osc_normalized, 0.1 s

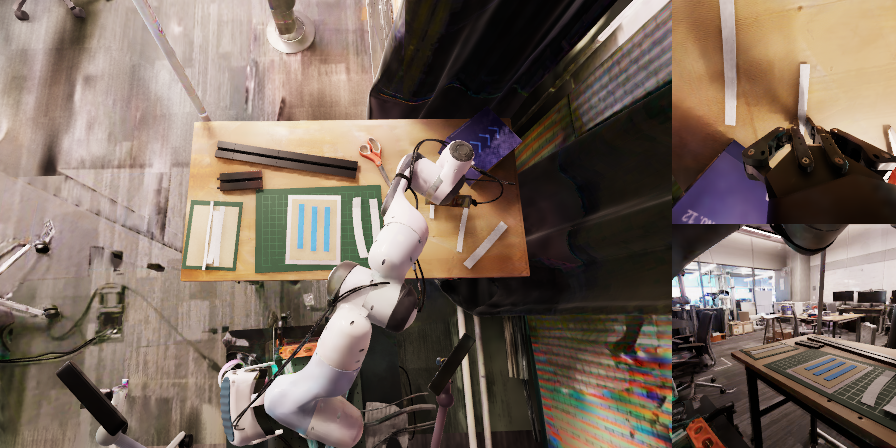R 648 -420 13, -1 0 -100, 15 99 0, 13. Camera 225 -60 1308, 24 -1 -97, -3 -100 0

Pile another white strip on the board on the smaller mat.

[-0.011, 0.067, 0.085, 0.000, 0.000, 0.000, 1.00]
